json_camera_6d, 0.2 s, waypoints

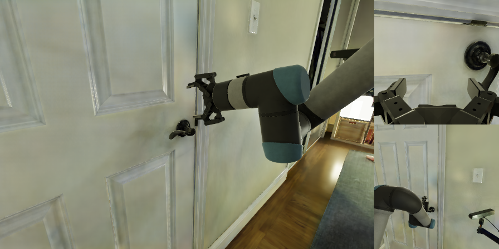R 18 -70 570, -66 3 75, 21 96 16, 85. Camera 357, 1 -95 -32
{"arm": {"position": [0.018, -0.070, 0.570], "rotation": [0.716, -0.263, 0.647, 0.214, 0.964, 0.156], "gripper": 0.085}}

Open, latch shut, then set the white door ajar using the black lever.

{"arm": {"position": [0.007, 0.000, 0.557], "rotation": [0.718, -0.236, 0.655, 0.167, 0.972, 0.167], "gripper": 0.085}}
